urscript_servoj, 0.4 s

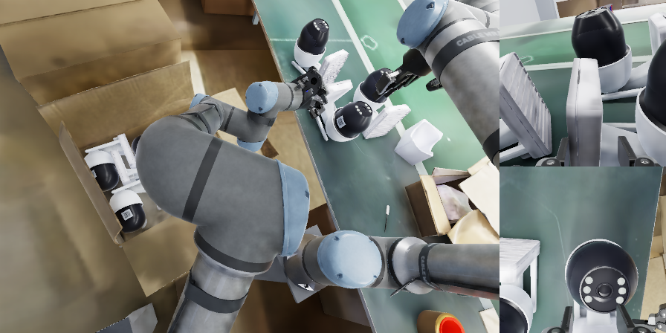R joints -117 -85 -107 -78 90 155, 333 -600 237, 0 0 -100, 4 100 0, 41. L joints -132 -146 -78 13 50 30, 441 -526 106, 7 -91 -40, -99 -1 -15, 45. Camera 123 54 727, 25 -36 -90, -41 -88 24
servoj([-2.0472, -1.4806, -1.8675, -1.3618, 1.5688, 2.6978]) # right
rq_move(135) # right
servoj([-2.2953, -2.5511, -1.3643, 0.2243, 0.8782, 0.5279]) # left
rq_move(125) # left

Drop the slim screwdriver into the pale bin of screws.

servoj([-2.0464, -1.4745, -1.8496, -1.3835, 1.5676, 2.6974]) # right
rq_move(132) # right
servoj([-2.2788, -2.5177, -1.4173, 0.2321, 0.8660, 0.5394]) # left
